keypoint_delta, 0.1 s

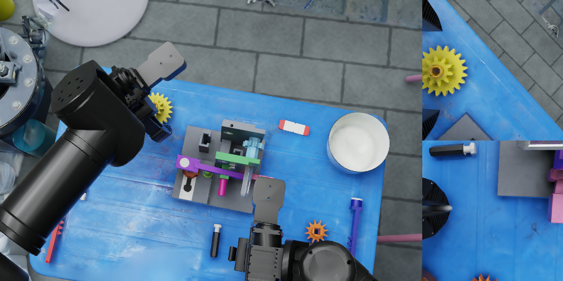R 81 1074 4, 0 100 0, 99 0 -13, 8. L -113 1068 285, 21 97 15, 58 0 -82, 94. Camera 1089, 0 98 21, 100 0 0

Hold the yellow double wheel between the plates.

R500500500508500499492500501 L501506502499500503504500496
